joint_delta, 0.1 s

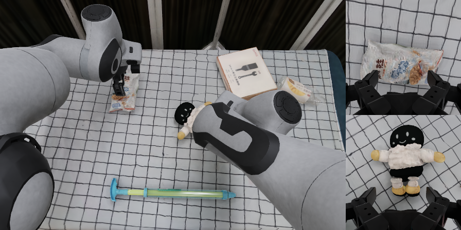R joints 9 10 4 -141 39 160 -126, 503 -126 102, 16 27 -95, 85 -53 -1, 85. L joints -2 35 -2 -102 1 136 32, 658 205 78, 0 0 -100, -99 -14 0, 85. Camera 246 -9 823, 38 3 -93, 9 -100 1

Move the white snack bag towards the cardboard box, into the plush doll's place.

R499527500520501512498501 L499493500493499501499501
